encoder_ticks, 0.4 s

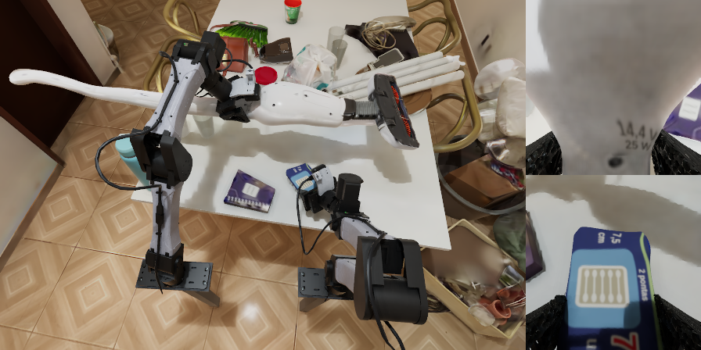R joints -1 68 12 17 -27 -20, 284 -163 48, 70 43 -57, 52 -85 0, 76. L joints -12 128 141 -87 33 78, 436 44 228, 10 -58 -81, -99 5 -15, 68. Camera -138 -39 838, 50 3 -86, 5 -100 -1
2036,2825,2184,2244,1739,1821,76,1907,3504,3649,1057,2426,2940,68

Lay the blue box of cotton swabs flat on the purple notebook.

2144,2869,2244,2198,1687,1773,74,1907,3503,3648,1060,2471,2941,27
